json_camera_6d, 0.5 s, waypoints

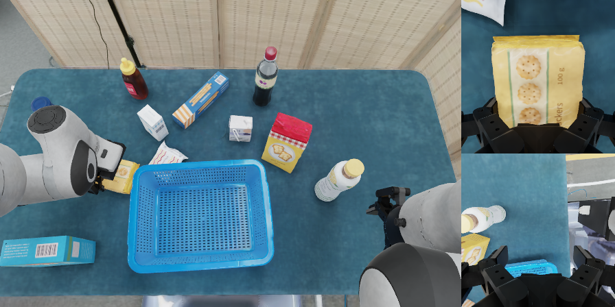R 249 148 514, -2 36 93, -10 93 -36, 85. L -352 57 860, -2 38 93, -23 90 -37, 85. Camera 855, 1 -36 -93
{"right": {"position": [0.249, 0.148, 0.514], "rotation": [0.995, 0.099, -0.022, -0.100, 0.929, -0.355], "gripper": 0.085}, "left": {"position": [-0.352, 0.057, 0.860], "rotation": [0.973, 0.222, -0.064, -0.230, 0.900, -0.371], "gripper": 0.085}}

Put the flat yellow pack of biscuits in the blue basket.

{"right": {"position": [0.249, 0.148, 0.514], "rotation": [0.995, 0.099, -0.022, -0.100, 0.929, -0.355], "gripper": 0.085}, "left": {"position": [-0.351, 0.058, 0.859], "rotation": [0.975, 0.212, -0.067, -0.222, 0.906, -0.362], "gripper": 0.084}}
